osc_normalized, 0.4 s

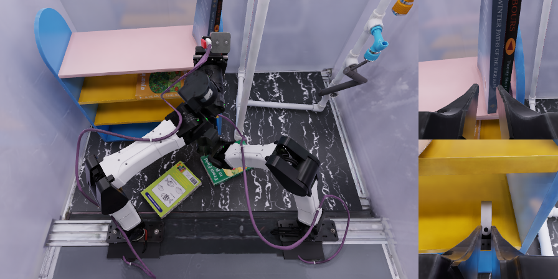R 398 50 194, 100 1 -2, 1 -100 -1, 12. L 372 35 496, 97 5 23, 8 -99 -12, 24. Camera -181 18 963, 51 2 -86, 0 -100 -3

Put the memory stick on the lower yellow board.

[0.095, 0.011, -0.012, 0.004, 0.006, 0.005, 1.00, 0.000, 0.000, 0.002, 0.000, 0.000, 0.000, 0.50]
